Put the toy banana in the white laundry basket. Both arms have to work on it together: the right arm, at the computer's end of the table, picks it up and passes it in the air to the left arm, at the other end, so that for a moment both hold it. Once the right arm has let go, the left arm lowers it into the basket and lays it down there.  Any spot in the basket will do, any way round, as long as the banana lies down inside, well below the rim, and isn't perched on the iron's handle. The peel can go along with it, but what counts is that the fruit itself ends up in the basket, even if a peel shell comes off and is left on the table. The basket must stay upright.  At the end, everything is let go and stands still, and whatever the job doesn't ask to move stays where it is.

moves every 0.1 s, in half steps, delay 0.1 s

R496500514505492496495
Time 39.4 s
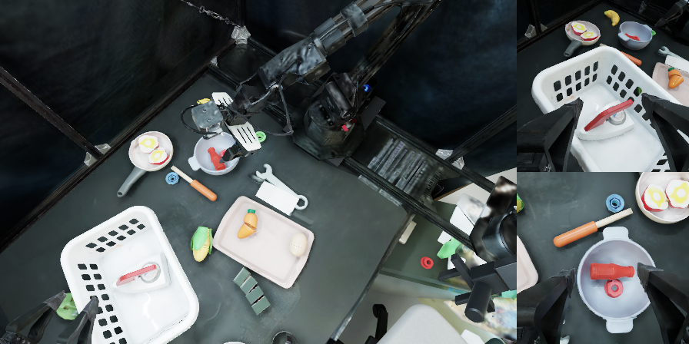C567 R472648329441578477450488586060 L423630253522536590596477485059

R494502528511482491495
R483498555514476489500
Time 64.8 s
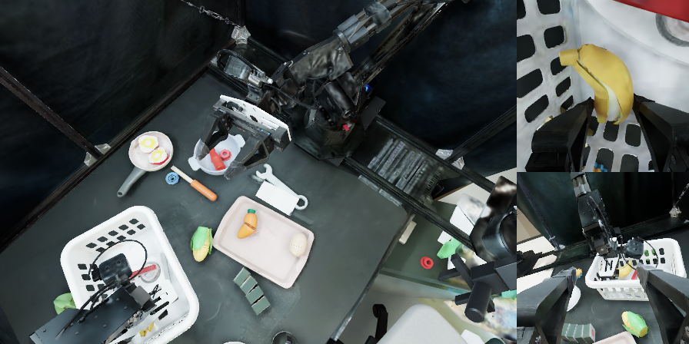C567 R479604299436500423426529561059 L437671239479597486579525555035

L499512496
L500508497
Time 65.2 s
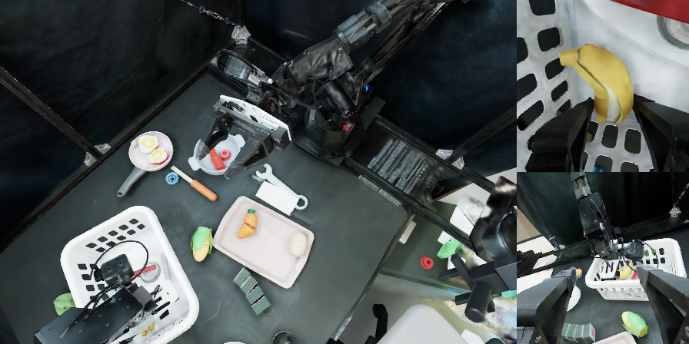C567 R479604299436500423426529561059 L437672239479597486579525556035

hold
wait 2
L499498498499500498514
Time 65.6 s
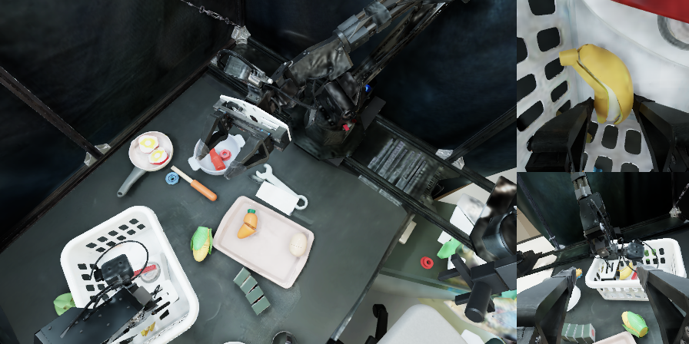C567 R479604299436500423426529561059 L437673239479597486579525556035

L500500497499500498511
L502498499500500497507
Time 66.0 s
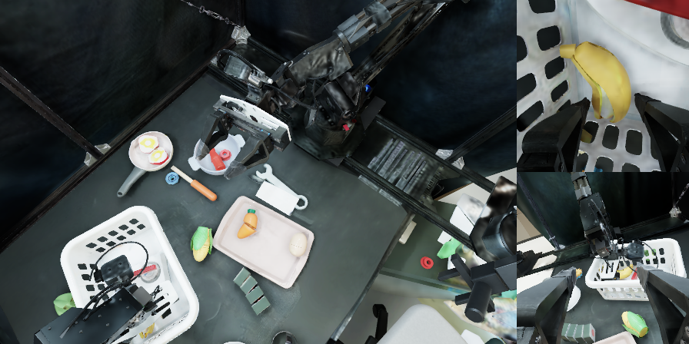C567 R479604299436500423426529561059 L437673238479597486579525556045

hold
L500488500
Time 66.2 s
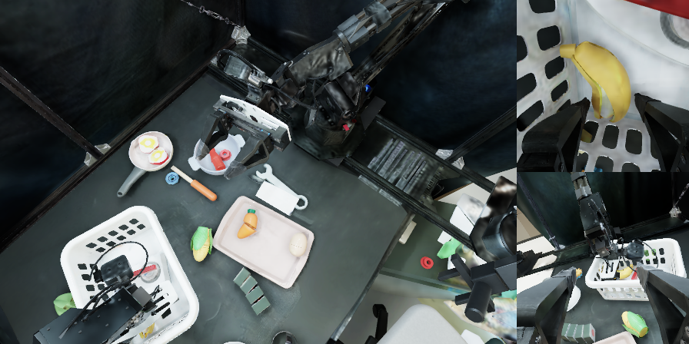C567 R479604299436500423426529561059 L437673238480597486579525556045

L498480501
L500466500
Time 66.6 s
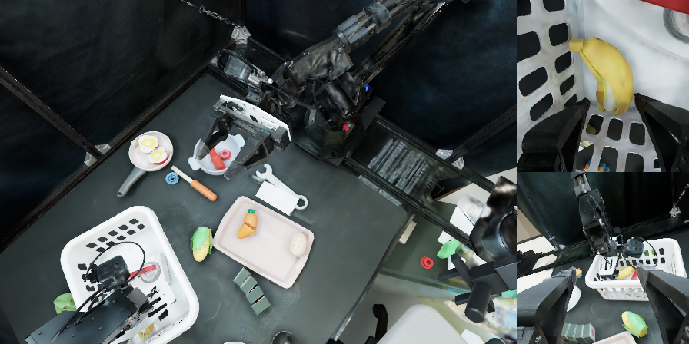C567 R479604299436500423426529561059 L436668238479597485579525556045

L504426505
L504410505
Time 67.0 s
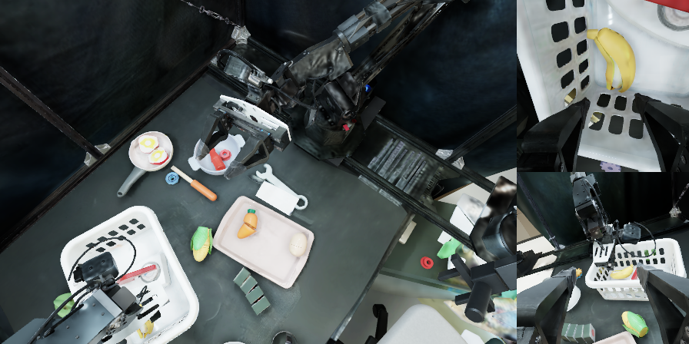C567 R479604299436500423426529561059 L436654238480597485579525555045

L504390505
L503410503
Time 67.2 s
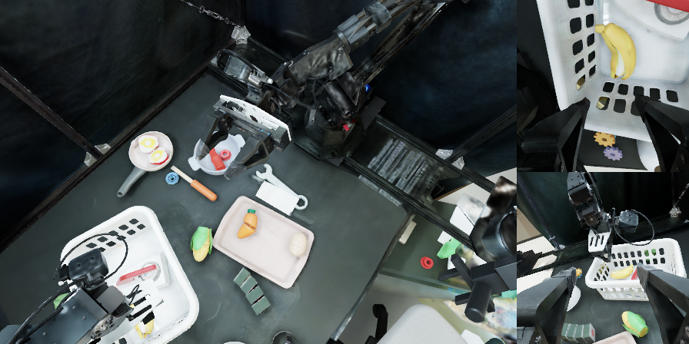C567 R479604299436500423426529561059 L436644238480597485579525555045

L504428505
L505458503
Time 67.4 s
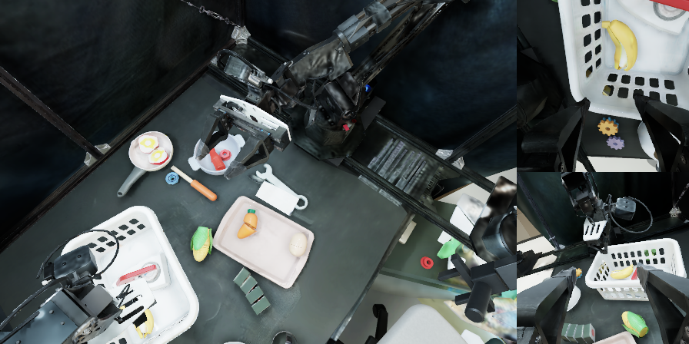C567 R479604299436500423426529561059 L436638238480597485579525555045

L504480505
L504490505
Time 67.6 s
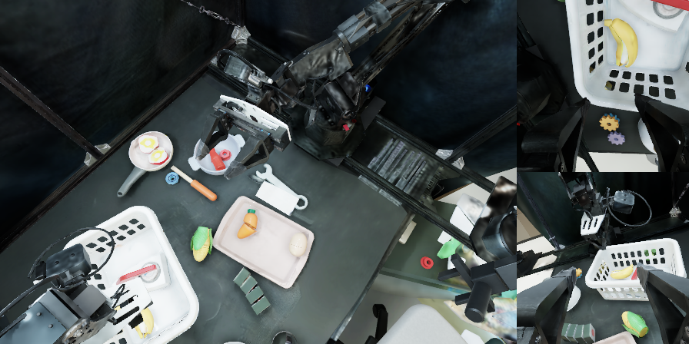C567 R479604299436500423426529561059 L436636238480597485579525555045

L504494505
L504494505
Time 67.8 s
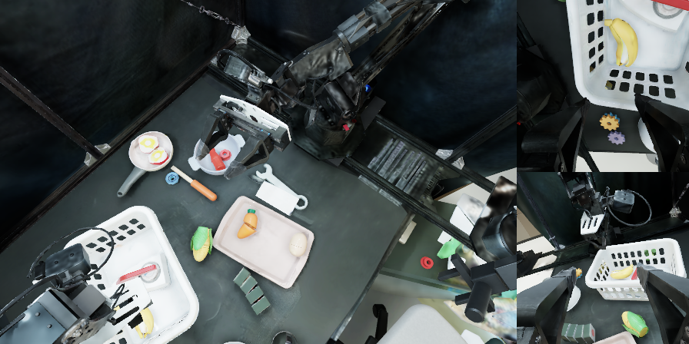C567 R479604299436500423426529561059 L436636238480597485579525555045

L505494506
L504496505
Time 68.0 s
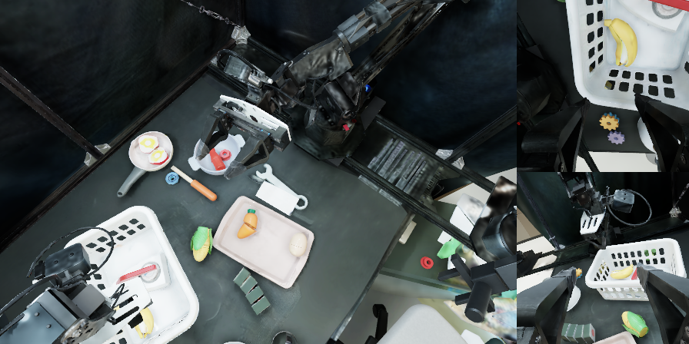C567 R479604299436500423426529561059 L437635238480597486579525555045

hold
hold
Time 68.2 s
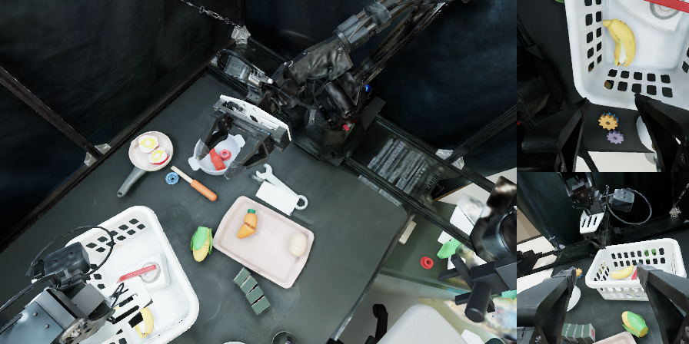C567 R479604299436500423426529561059 L437635238480597486580524556045

hold
hold
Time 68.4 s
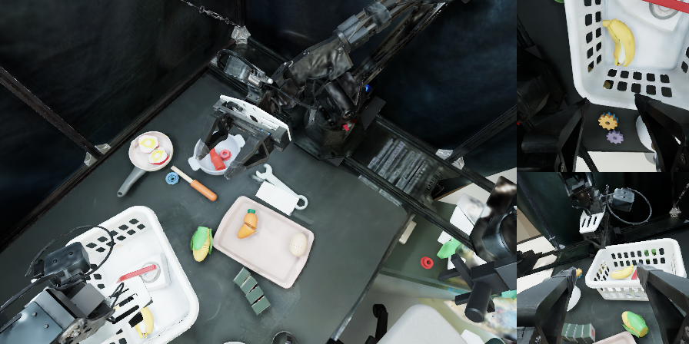C567 R479604299436500423426529561059 L437635239480597486580524556045

hold
hold
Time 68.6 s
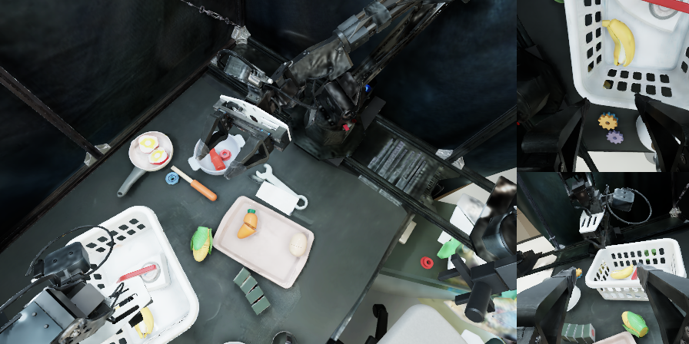C567 R479604299436500423426529561059 L437635239480597486580524555045

hold
hold
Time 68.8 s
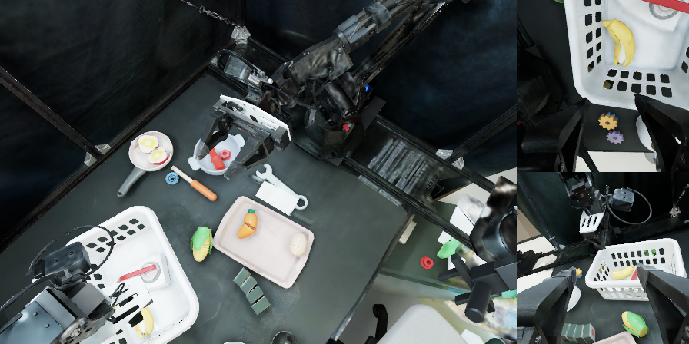C567 R479604299436500423426529561059 L437635239480597486580524555045

hold
hold
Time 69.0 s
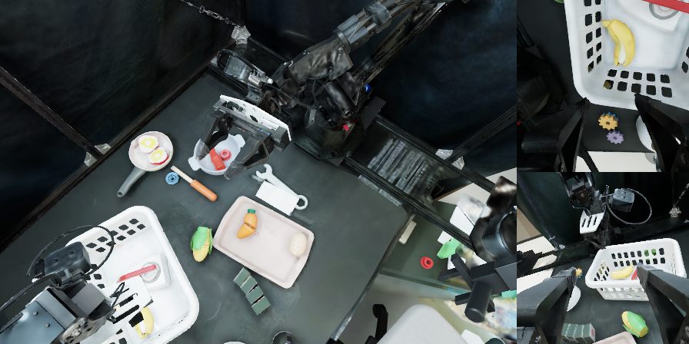C567 R479604299436500423426529561059 L437635239480597486580524555045

hold
hold
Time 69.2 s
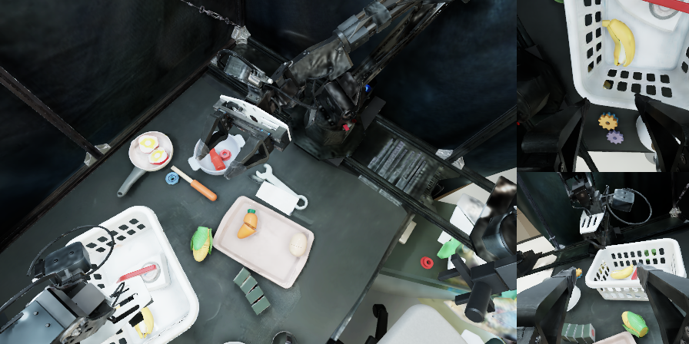C567 R479604299436500423426529561059 L437635239480597486580524555045

hold
hold
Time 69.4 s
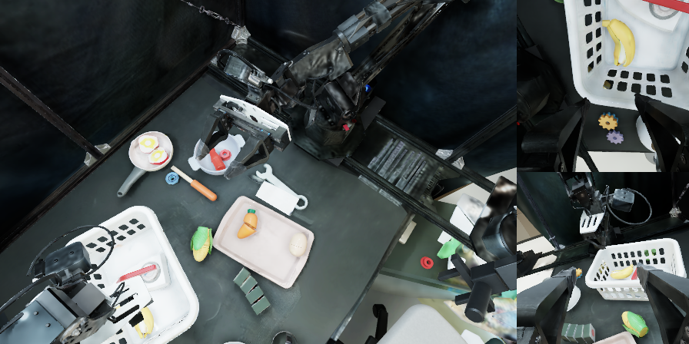C567 R479604299436500423426529561059 L437635239480597486580524555045

done
